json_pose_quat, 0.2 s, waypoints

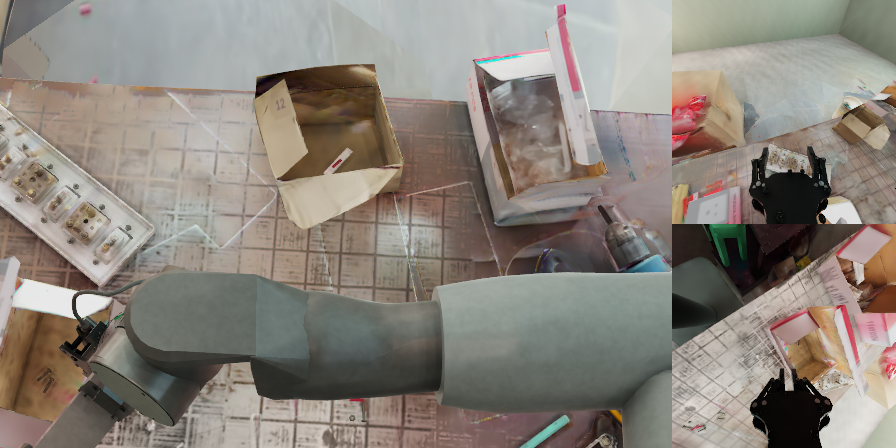R 274 192 89, 4 37 -93, 53 78 33, 12. L 471 333 212, 80 -23 -56, -26 -96 2, 70. Camera 149 -22 949, 31 3 -95, 9 -100 0
{"right": {"position": [0.274, 0.192, 0.089], "rotation": [0.033, -0.272, -0.943, -0.187], "gripper": 0.012}, "left": {"position": [0.471, 0.333, 0.212], "rotation": [0.073, 0.875, -0.112, 0.465], "gripper": 0.070}}

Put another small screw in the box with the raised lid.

{"right": {"position": [0.278, 0.158, 0.077], "rotation": [0.023, -0.250, -0.953, -0.167], "gripper": 0.011}}
